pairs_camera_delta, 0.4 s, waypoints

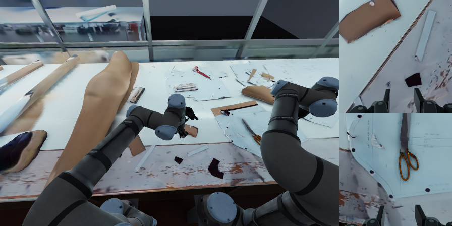R 687 72 814, -1 65 76, 96 -19 18, 45. L 57 129 822, 9 58 81, 65 58 -49, 36. Camera 961, 1 -64 -77

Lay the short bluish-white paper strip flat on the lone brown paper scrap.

R: position x=+0 y=+0 z=-3 rotation rx=+0.1 ry=-0.2 rz=-0.6 grip=+1 | L: position x=+129 y=+65 z=+78 rotation rx=-3.3 ry=+5.6 rz=+14.6 grip=-1
